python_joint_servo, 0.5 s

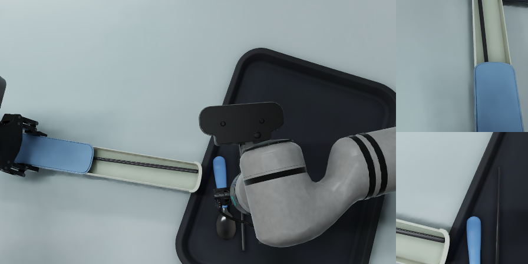R joints 71 101 -136 -104 -116 -95 276, 240 -49 76, 9 0 -100, 0 -100 0, 11. L joints -49 -70 139 42 62 79 -68, 347 276 64, -10 -40 -91, -97 26 -1, 50. Camera 155 27 826, 25 -3 -97, -10 -99 0
right.servo_j([1.232, 1.766, -2.376, -1.817, -2.029, -1.664, 4.813])
right.gripper.move(0.011)
left.servo_j([-0.851, -1.226, 2.418, 0.724, 1.074, 1.383, -1.192])
left.gripper.move(0.050)

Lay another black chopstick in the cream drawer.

right.servo_j([1.195, 1.764, -2.387, -1.849, -2.050, -1.675, 4.886])
right.gripper.move(0.009)
left.gripper.move(0.008)
